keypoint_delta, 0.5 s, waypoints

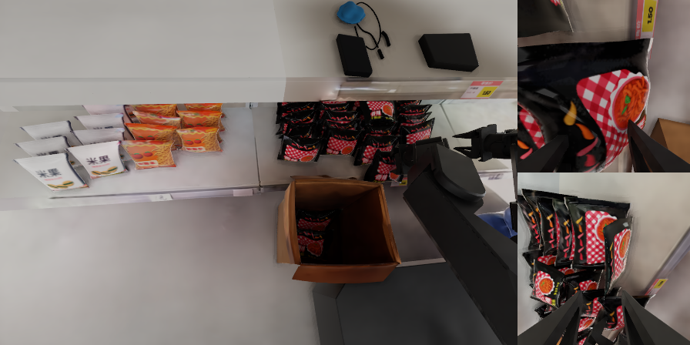R 739 635 387, -20 85 49, 34 53 -78, 39. L 567 745 344, -2 98 19, 5 19 -98, 48. Camera 820, 9 93 37, 100 -10 0

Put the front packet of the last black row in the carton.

R500500501498498503501502496 L497476498502497515502503485
